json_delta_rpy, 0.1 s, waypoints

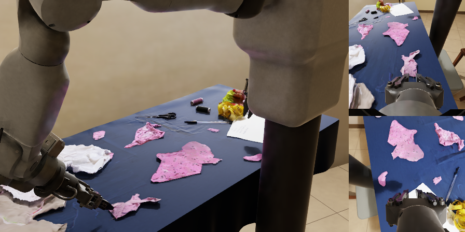R 256 -188 91, 9 37 -93, 97 -25 0, 23. L 218 394 41, -3 -71 -70, -100 6 -1, 22. Camera -498 880 625, 66 -65 -39, -70 -71 0

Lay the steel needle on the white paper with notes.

{"right": {"position": {"x": 0.6, "y": -0.4, "z": 0.5}, "rotation": {"roll": -0.1, "pitch": -0.5, "yaw": -0.5}, "grip": 0.25}, "left": {"position": {"x": -2.9, "y": 8.5, "z": -4.0}, "rotation": {"roll": -0.7, "pitch": 0.7, "yaw": 0.7}, "grip": 0.24}}
